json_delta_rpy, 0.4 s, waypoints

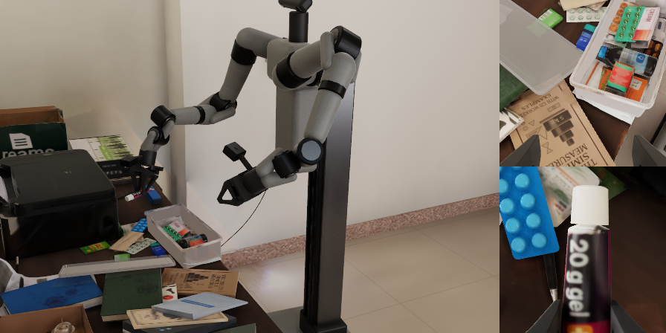R 537 -79 96, 29 27 -92, 66 -75 -1, 25. L 388 400 250, 46 -67 -58, -82 -57 0, 50. Base. Camera 787 1720 832, -31 -89 -34, -94 33 0

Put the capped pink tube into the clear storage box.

{"right": {"position": {"x": -22.5, "y": 60.2, "z": 2.3}, "rotation": {"roll": 1.4, "pitch": -0.5, "yaw": 23.8}, "grip": 0.22}, "left": {"position": {"x": -0.1, "y": -0.1, "z": -0.1}, "rotation": {"roll": 0.0, "pitch": 0.0, "yaw": -0.1}}, "base": {"forward": 0.0, "left": -0.1, "turn_left": 0.0}}
